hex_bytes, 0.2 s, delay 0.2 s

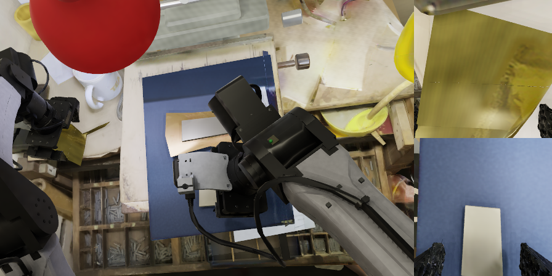R -66 565 121, -48 87 -6, -8 2 100, 59. L -426 690 281, -6 100 -3, 16 4 99, 93. Camera 710, -14 92 35, 99 15 0

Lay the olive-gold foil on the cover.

7CF7FE84F8077FB8045C77F97FE8558027FC7F600A
